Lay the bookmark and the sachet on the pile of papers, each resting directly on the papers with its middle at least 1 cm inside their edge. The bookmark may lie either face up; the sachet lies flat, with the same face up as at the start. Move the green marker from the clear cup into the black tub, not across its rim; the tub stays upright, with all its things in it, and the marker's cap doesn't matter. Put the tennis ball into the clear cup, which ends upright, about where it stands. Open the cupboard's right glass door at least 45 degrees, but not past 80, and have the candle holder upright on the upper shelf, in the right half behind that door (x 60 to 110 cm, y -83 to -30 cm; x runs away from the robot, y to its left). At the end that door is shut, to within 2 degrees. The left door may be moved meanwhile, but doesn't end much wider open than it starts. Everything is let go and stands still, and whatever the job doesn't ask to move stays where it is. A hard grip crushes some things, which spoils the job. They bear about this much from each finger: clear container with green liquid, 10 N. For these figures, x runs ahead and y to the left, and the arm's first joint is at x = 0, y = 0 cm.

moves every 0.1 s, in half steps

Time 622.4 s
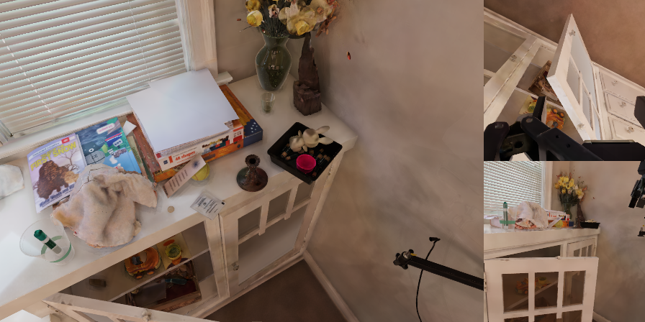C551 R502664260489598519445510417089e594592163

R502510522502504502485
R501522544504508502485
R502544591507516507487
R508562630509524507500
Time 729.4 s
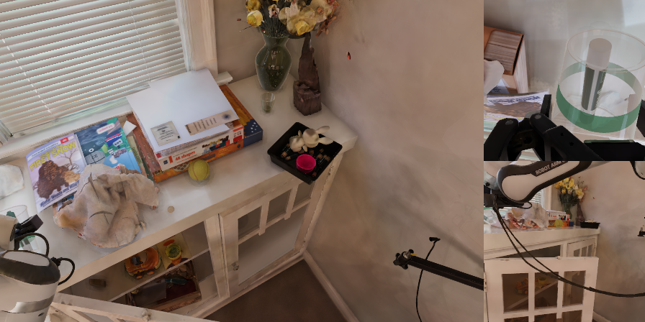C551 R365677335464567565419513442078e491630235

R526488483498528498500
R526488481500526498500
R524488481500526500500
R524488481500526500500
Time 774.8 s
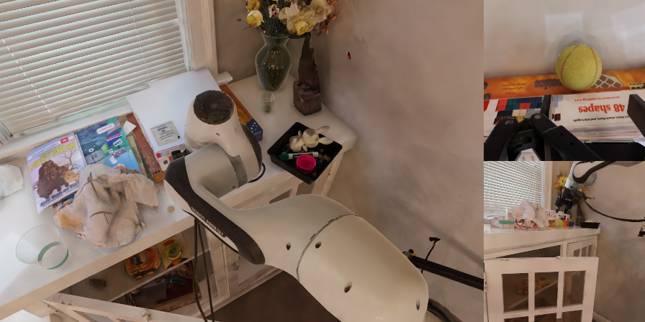C551 R472667384480590539410498457078e546601255

R515502492500504496500
R513500489
R509498491
R507498493
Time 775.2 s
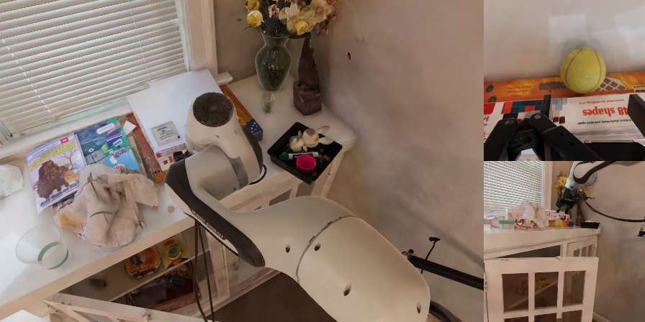C551 R474667383481590540409499458078e546600254

R502500496
hold
hold
hold
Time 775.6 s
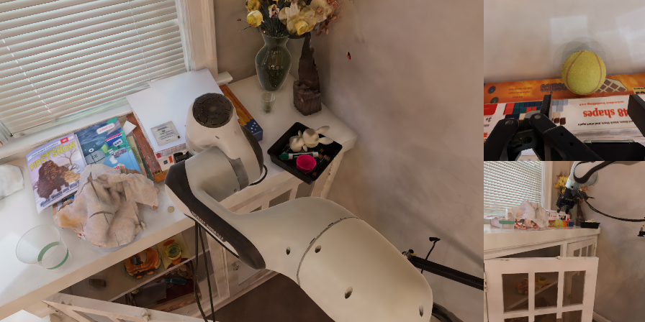C551 R474667383482590539409500459078e546600254

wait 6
R493516509
R486534517
R481552524
R478564532
R478564536
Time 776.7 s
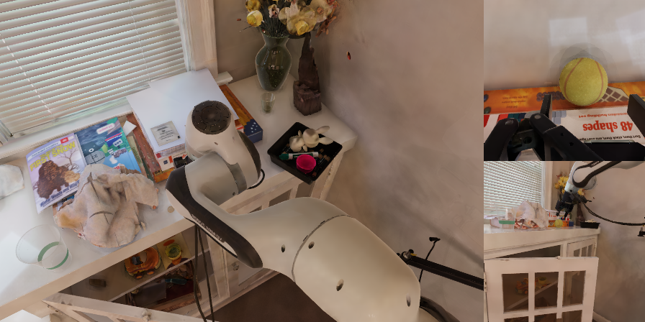C551 R473674384482590539409500458078e545602256

R480558538
R482548538
R484542536
R487526531
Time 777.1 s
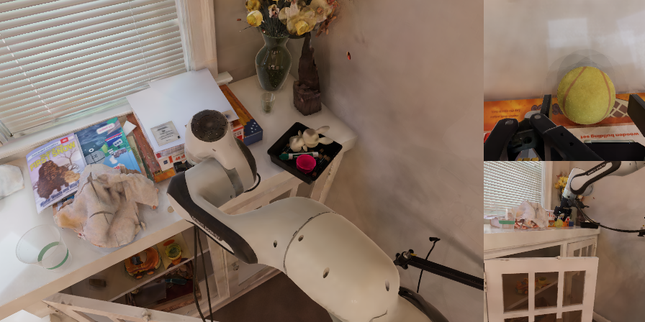C551 R471682387482590539409500458078e544607260

R491512523
R494502517
R496498516
R496498514502500500460
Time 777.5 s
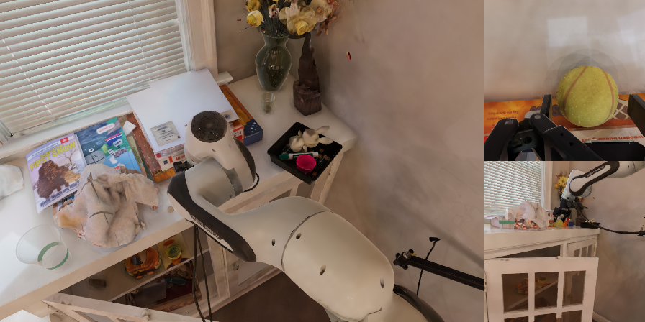C551 R471683388481590539409499458078e543609261

R497500512502500500460
R497502510502500500460
R497502506500500500460
R498502504500500500460
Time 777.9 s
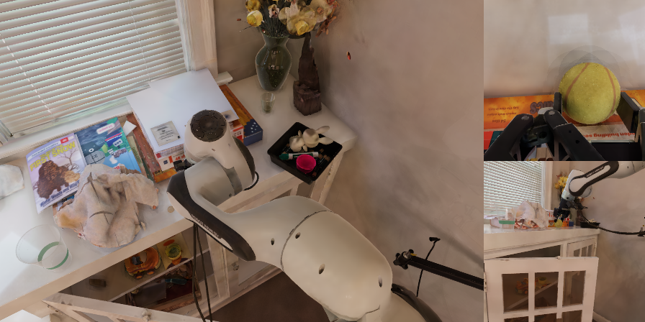C551 R470682390481590540409500458059e543610262

R500504502500500500460
R500504500500500500460
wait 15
R512490481
R522476464
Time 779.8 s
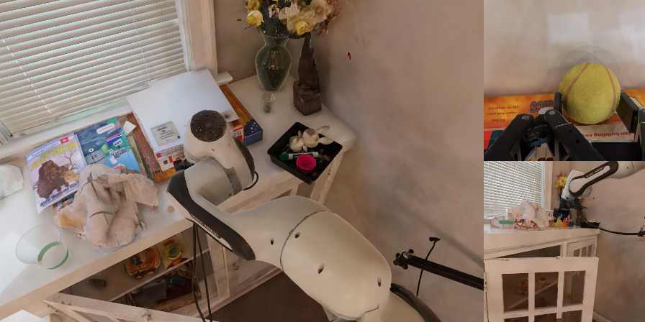C551 R470683390481590540409500458058e543610262

R535454433
R549432405
R534408377494496495490
R514388357495494493490
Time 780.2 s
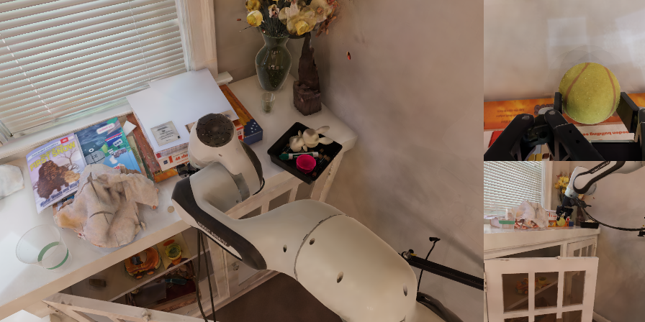C551 R473677382480589540410499457058e547602256

R471382342493488489490
R440388334489482487490
R419394334488480485490
R409398341488478485490
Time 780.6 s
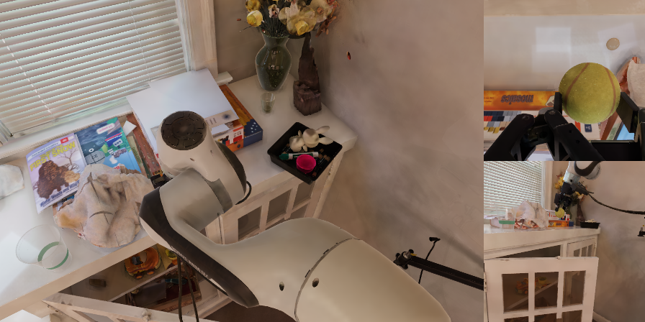C551 R462663362481592536414502450058e546591244

R401404352489478487490
R394408362491478491490
R383414375493476493490
R374418382492476497490
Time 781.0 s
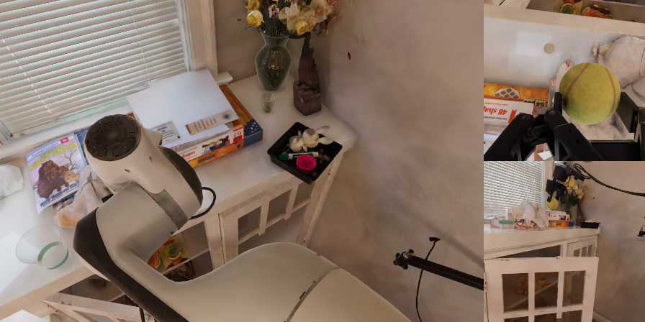C551 R444653343482593531421504439058e541588238

R363426392494474499490
R354434404496474504490
R344446417499472506490
R337456426499472508490
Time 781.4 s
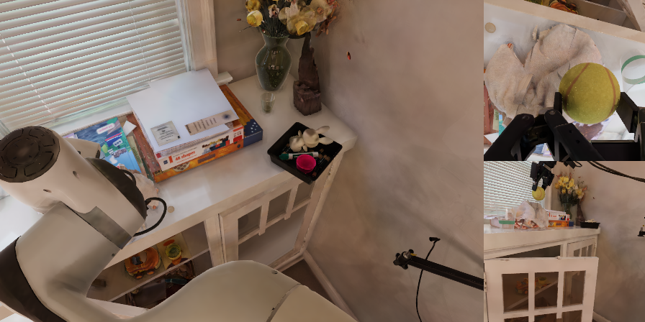C551 R421646327476593528430503429058e534590238

R338468436499474508490
R339474444499474510490
R362504471497480508490
R388530496495486506490
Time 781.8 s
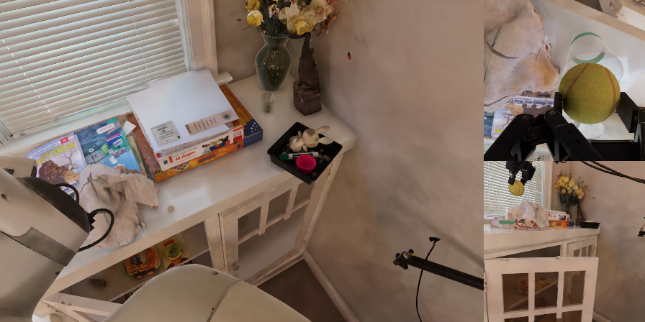C551 R400645318469591527438502421058e525597242

R424542518496492504490
R449542529
R473516525
R484490516
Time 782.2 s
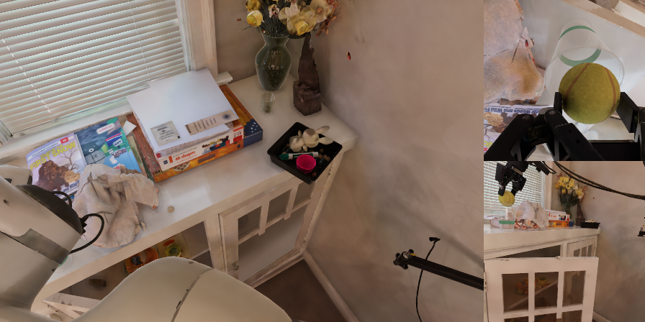C551 R390657320468592523441500419058e517607247

R493470509
R496460504
R500462500
R500466500
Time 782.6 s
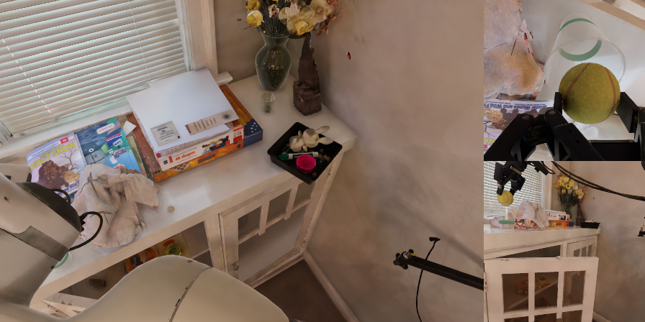C551 R389655321466591524440499420058e516608248

R504476498
R506484499
R506494499
R506498499
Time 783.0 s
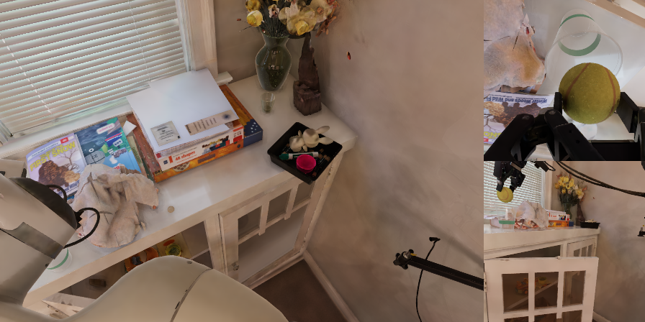C551 R389653321466591524441500419058e516608247

R504502498
R502502498
hold
hold
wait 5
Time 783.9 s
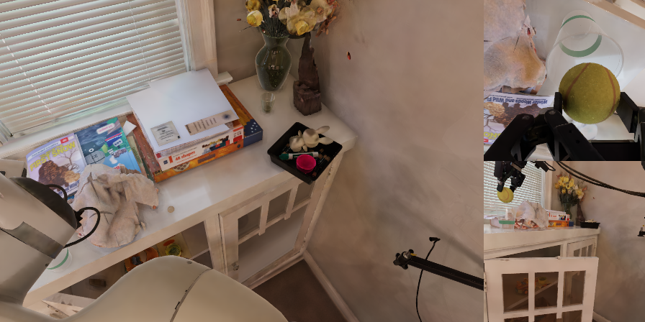C551 R389653321467591524441500419058e516608247

R502516498
R502532500
R502542500
R500548502500502500490
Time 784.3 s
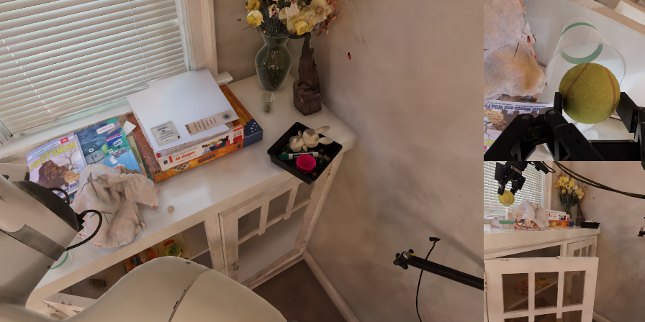C551 R390657321469592523442501419058e516609247

R498542504
R495536506
R491530505501502506490
R491528505501504508490
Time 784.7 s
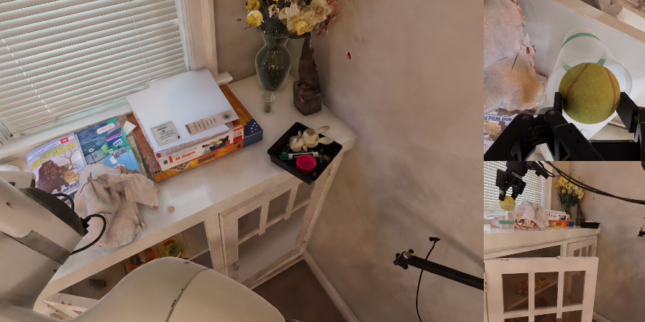C551 R391661321470593523442501419058e516609248

R491522505501504508490
R491514505501504506490
R491508505501504506490
R489504505501504506490
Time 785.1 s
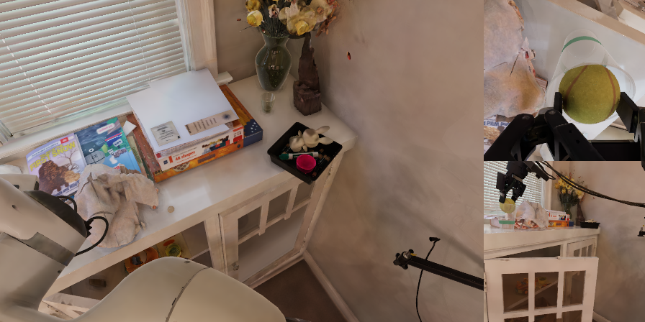C551 R391663321470593523442501419058e517609248

R489504505501504506490
R489504505501504506490
R491504505501502506490
R494504503
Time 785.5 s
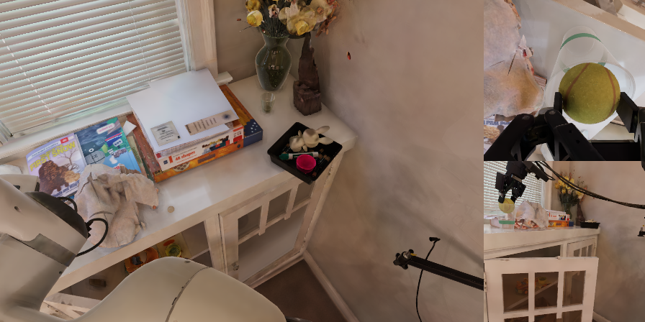C551 R390664321468592523441500419058e517609248

R496502502502500502514
R496500500500500502505
R496498498500500500505
hold
